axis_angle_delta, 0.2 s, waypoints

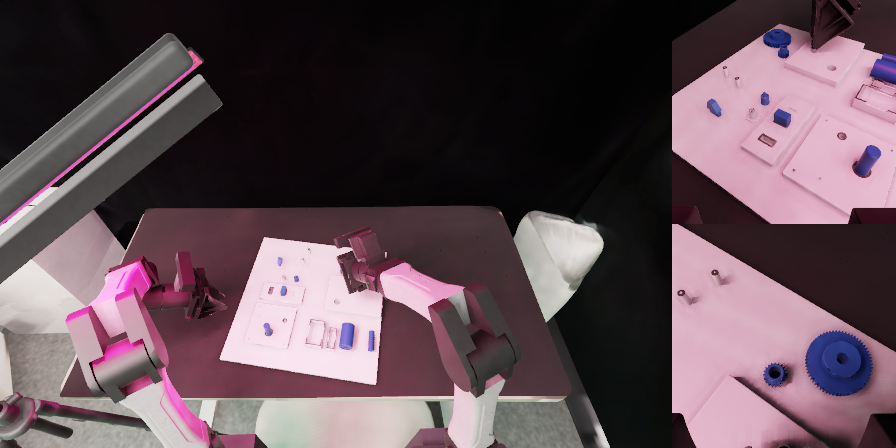R 413 -59 44, 60 27 -76, 40 -92 -1, 37. L 347 286 76, 33 -82 -48, -93 -37 0, 28. Camera -89 2 882, 65 -1 -76, -3 -100 -1

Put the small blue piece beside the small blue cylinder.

right position: 0.4 -0.1 -0.5; rotation: -0.71 0.59 0.39 1.0; gripper: 3.7
left position: 0.0 0.0 0.0; rotation: 0.42 -0.89 0.16 0.4; gripper: 2.9
